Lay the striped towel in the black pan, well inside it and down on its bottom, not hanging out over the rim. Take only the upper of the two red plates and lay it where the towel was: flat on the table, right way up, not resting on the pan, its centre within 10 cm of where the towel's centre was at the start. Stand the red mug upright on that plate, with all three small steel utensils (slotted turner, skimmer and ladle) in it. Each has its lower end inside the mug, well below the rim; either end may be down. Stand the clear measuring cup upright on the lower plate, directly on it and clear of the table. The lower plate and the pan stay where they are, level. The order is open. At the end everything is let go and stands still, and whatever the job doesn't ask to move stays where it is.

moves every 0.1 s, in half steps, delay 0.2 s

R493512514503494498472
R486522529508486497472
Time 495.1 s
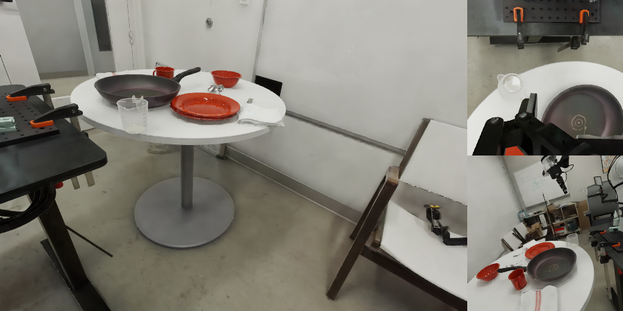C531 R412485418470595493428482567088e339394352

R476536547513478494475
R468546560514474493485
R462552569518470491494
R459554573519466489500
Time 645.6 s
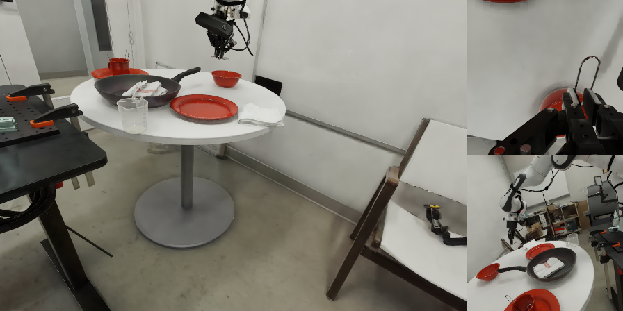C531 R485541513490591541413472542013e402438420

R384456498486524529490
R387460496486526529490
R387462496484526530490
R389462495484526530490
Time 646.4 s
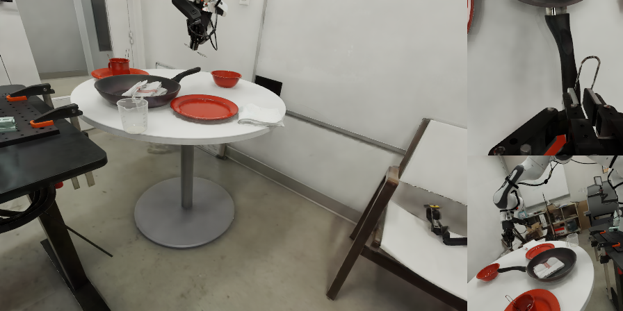C531 R456537522473591533435458563013e394431424

R391462498483526528490
R391460498483526528490
R392460500483526528490
R390458504481526529490
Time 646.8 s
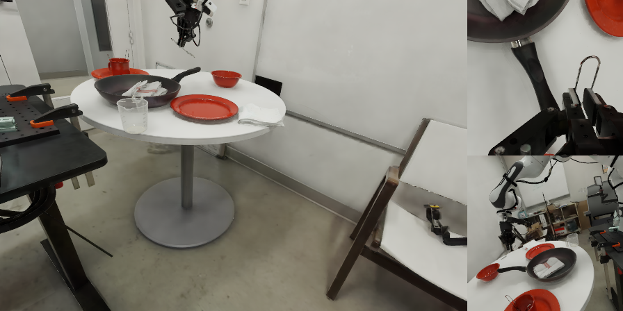C531 R442537525465590528448457574013e390430426

R388458505481526529490
R390458508483526528490
R390458511483526528490
R390458511481526529490
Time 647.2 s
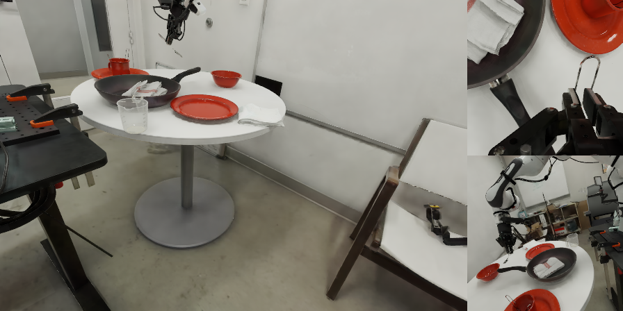C531 R428536529458588523462460583013e387430427

R391456513481526529490
R392456514481526529490
R391458517481526529490
R395458519481524529490
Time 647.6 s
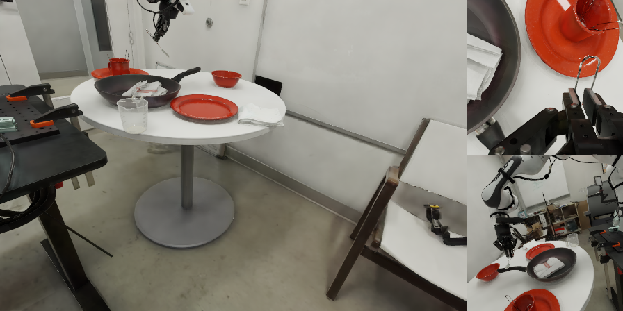C531 R413535532450585518475466591013e383429429

R396462521480524528490
R396464524478524529490
R398470524478524529490
R398474527477524527490
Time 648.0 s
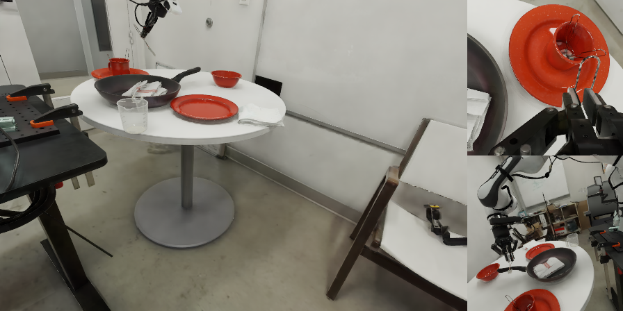C531 R398533535442580515489474596013e380430431

R399478529477524527490
R405478527477522527490
R428478522483516521490
R440476518486514519490
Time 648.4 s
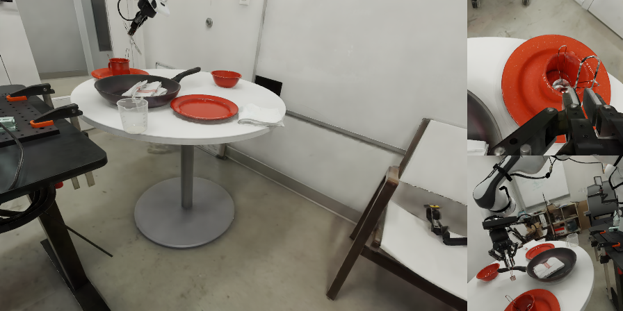C531 R384533539436576512501485599013e378432434

R447474518488514518490
R451472516488512518490
R454472514489512517490
R458474513490510514490
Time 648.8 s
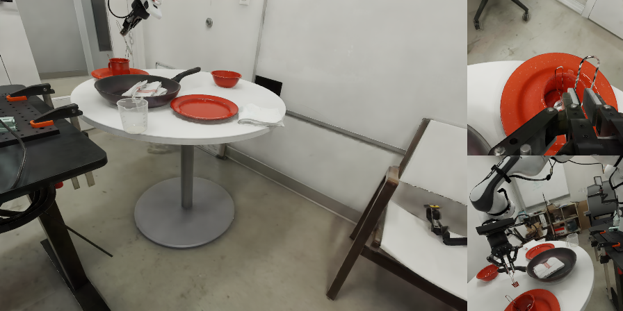C531 R377534541432573510506493600013e377434436

R463474513492508513490
R466472511493508512490
R466472511494508513490e502496496
R468470509494508513490
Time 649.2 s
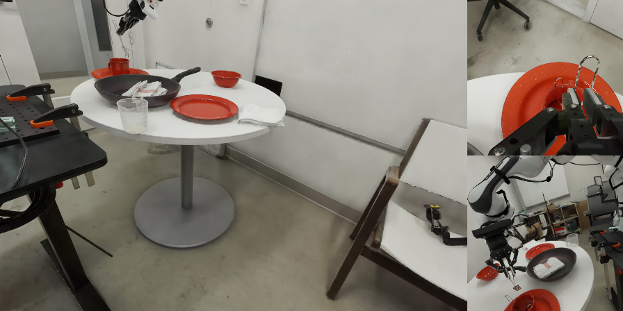C531 R373535542430571508509498600013e376436437

R469470508496508512490
R480470506497506509490
R486470504498506508490
R489470502498504508490
